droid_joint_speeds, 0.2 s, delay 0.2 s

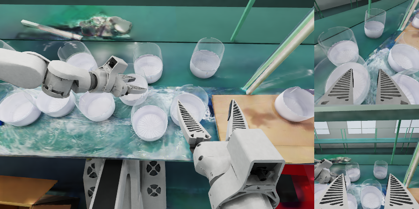R joints -122 -8 139 -167 139 -69 -2, 122 -343 413, 94 -2 -35, -2 -100 -2, 119. L joints -48 23 130 -120 -125 5 27, 360 -149 165, 43 -53 -73, -77 -64 1, 71. Base. Camera -47 -223 747, 46 -1 -89, -3 -100 -1

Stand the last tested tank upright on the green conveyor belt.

[0.00, 0.00, 0.00, 0.00, 0.00, 0.00, 0.00, 0.01, 0.05, -0.03, 0.01, 0.04, 0.03, -0.02, 0.00, 0.40, 0.000, 0.000, 0.00]
